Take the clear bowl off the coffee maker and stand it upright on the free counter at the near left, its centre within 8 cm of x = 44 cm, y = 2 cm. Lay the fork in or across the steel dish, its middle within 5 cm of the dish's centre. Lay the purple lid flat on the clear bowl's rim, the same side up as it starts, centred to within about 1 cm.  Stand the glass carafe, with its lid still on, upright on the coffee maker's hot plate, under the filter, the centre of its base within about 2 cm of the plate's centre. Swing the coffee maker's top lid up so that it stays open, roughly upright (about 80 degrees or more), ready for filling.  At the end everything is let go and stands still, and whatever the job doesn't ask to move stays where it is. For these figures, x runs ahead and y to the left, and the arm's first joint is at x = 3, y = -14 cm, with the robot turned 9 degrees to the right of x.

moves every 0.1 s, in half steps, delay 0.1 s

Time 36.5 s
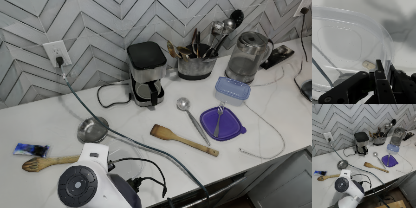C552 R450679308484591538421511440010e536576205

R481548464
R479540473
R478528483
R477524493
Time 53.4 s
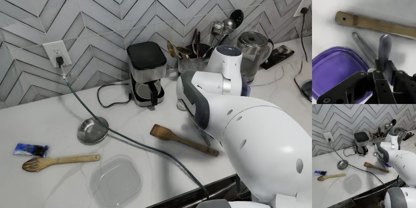C552 R544678362497600499403498526014e535576249

R418474444494498495490
R418472444494498495490
R421474444494498495490
R420476446494496495490
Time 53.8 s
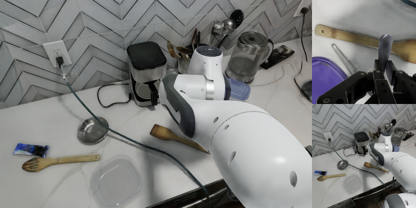C552 R530677358497600496403498523014e533575245

R420478446494496495490
R421478447494496495490
R418480447496498496490
R418480447496498496490
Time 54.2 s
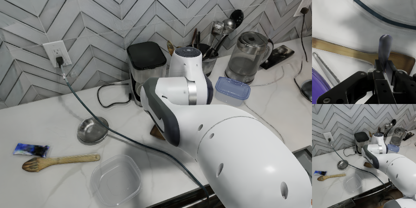C552 R516676353498600494402499518014e531574243

R418482447496498496490
R418482447
R417482449494498497490
R417482449
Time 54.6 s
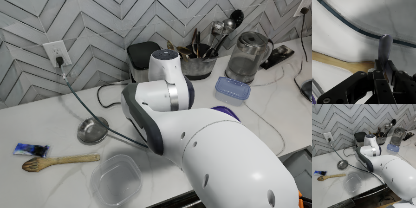C552 R502676349499600493401500514014e529574242

R418482450494498497490
R417480451
R417480454494498497490
R415480457494498497490
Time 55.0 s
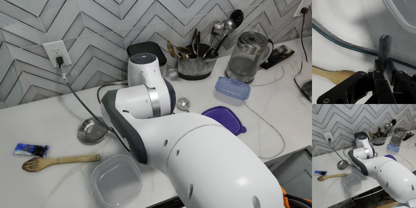C552 R488676343499600491401500511014e527574241

R415480460494498497490
R413482464494500497490
R414488467493500499490
R412492469491500498490
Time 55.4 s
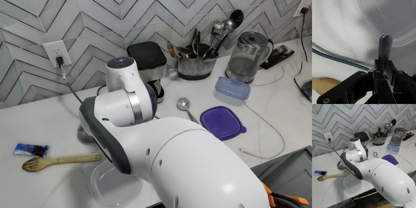C552 R475675338499600491400500507014e525574241

R412494471491498498490
R410496472491498498490
R410496472493498496490
R410496472493498496490
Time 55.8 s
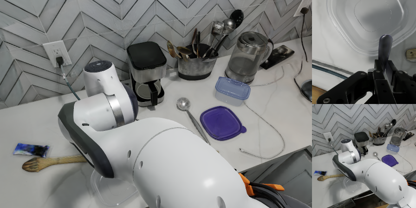C552 R461676334499599489400499504014e523575244

R410496472493500496490
R414496473493500496490
R424496477493500496490
R441494481493500496490
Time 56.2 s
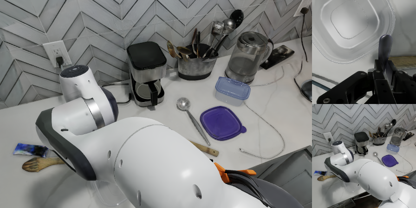C552 R447677329499599487400499500014e519577248

R453494487494500495490
R463492488494502495490
R468490490497502494490
R474490490497502494490
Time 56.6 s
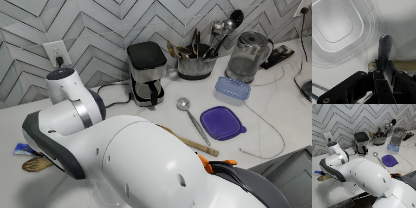C552 R439679327499599485400499498014e516578251

R480490492497502494490
R484488491497504494490
R490488493498504493490
R490488493498504493490
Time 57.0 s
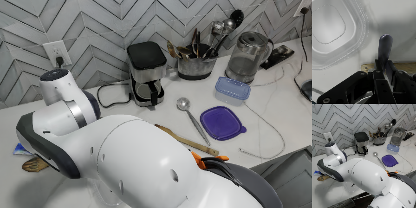C552 R435679326499599484400498498014e515579253

R488488492498502493490
R491488492498502493490
R497488494498504493490
R503486497498504493490
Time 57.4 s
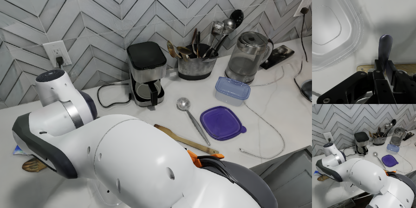C552 R432680325498599483400498497014e514580254

R504486498498504493490
R506486500500504494490
R507486498500504494490
R506488500500502494490
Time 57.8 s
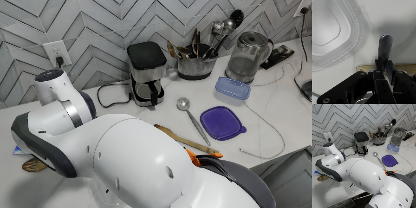C552 R432679325499598483400498498014e513580254

R506492500
R503496500
hold
hold
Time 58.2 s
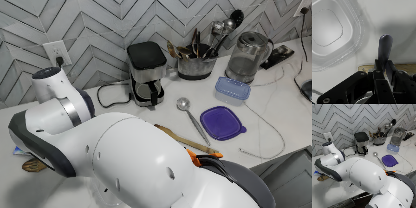C552 R433678325501598483400501499014e513580254

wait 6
R499518510
R499536518
R497556536
R497570551
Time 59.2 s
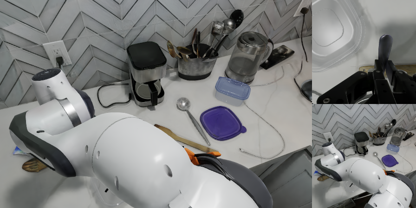C552 R433680326502598482400502498014e513581255

R495564565
R492554571
R491536578
R489522577
